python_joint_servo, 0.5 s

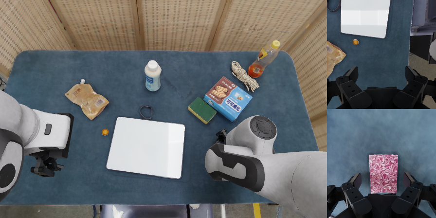R joints 2 8 -5 -158 2 166 14, 383 -277 28, -1 0 -100, -90 -43 1, 78. L joints 1 -40 1 -154 -1 113 46, 331 253 292, -1 -3 -100, -100 -2 1, 85. Camera 231 -4 852, 37 -3 -93, 1 -100 3
right.servo_j([0.035, 0.136, -0.095, -2.762, 0.039, 2.892, 0.240])
right.gripper.move(0.078)
left.servo_j([0.010, -0.690, 0.020, -2.685, -0.019, 1.981, 0.800])
left.gripper.move(0.085)

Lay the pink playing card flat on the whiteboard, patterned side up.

right.servo_j([0.032, 0.120, -0.095, -2.782, 0.040, 2.901, 0.233])
